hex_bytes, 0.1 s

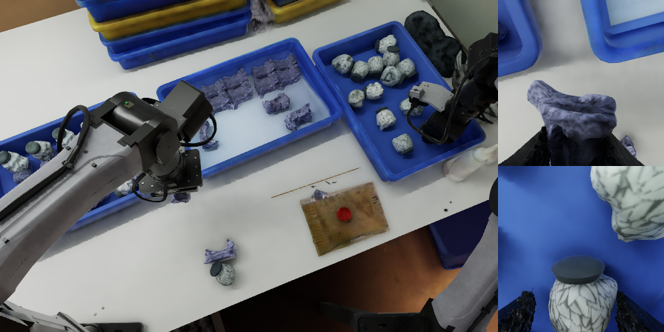R 434 672 334, 1 100 0, 65 0 76, 56. L -131 582 173, -1 100 0, 99 1 15, 33. Camera 702, 0 94 35, 100 0 0

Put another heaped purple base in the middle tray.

80A7EE74280C8187F665D800800800800800800B62
